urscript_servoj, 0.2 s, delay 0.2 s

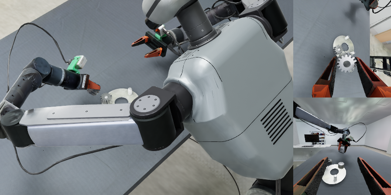R joints 1 129 -85 109 -49 -145, 384 -137 150, 13 97 22, 99 -13 0, 63. L joints -24 145 -88 -28 57 26, 409 83 113, -27 -67 -69, -85 -17 50, 42. Camera -390 706 1218, 43 -49 -76, -75 -66 0
servoj([0.0115, 2.2453, -1.4783, 1.9041, -0.8639, -2.5364]) # right
rq_move(84) # right
servoj([-0.4192, 2.5320, -1.5330, -0.4873, 0.9902, 0.4610]) # left
rq_move(141) # left

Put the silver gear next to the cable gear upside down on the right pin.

rq_move(81) # right
servoj([-0.3647, 2.5589, -1.6667, -0.8509, 0.9747, 0.6202]) # left
rq_move(255) # left
